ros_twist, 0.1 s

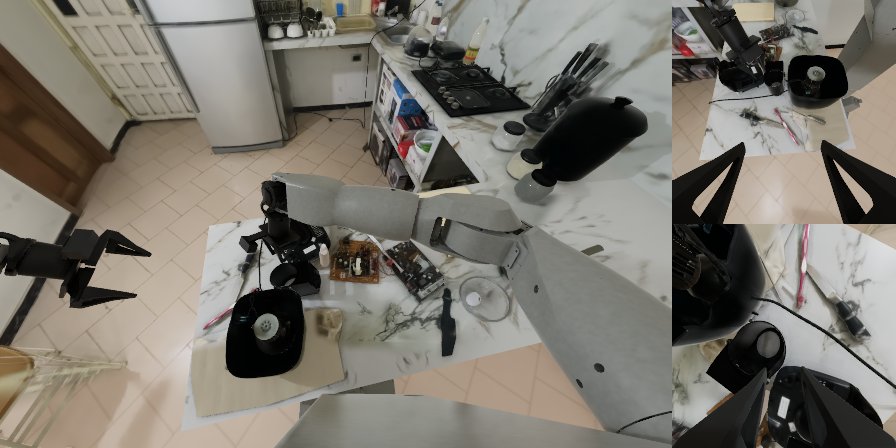R 458 234 129, -36 15 -92, 69 70 -15, 40. L 336 475 290, 9 -70 -71, -99 -14 0, 89. Base. Head 0 56. Camera 161 62 734, 56 1 -83, 1 -100 0

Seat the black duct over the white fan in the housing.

right_twist: {linear: {x: -0.017, y: 0.001, z: -0.020}, angular: {x: 0.00, y: 0.04, z: 0.01}}
right_gripper: {position: 0.040}
left_twist: {linear: {x: 0.000, y: 0.000, z: 0.000}, angular: {x: 0.00, y: 0.00, z: 0.00}}
left_gripper: {position: 0.089}
cmd_vel: {linear: {x: 0.000, y: 0.000}, angular: {z: 0.00}}
head: {pan: 0.00, tilt: 0.00}
